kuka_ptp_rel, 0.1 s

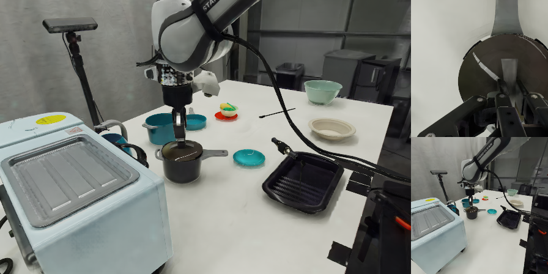R joints -3 36 7 -93 -5 128 -31, 686 37 107, -2 0 -100, -60 80 1, 14. Camera 294 502 435, 50 -74 -46, -84 -55 -3

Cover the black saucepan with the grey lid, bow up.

PTP_REL {A1 0.01, A2 -0.09, A3 -0.02, A4 -0.13, A5 0.02, A6 0.08, A7 -0.02}
GRIP(0.1)
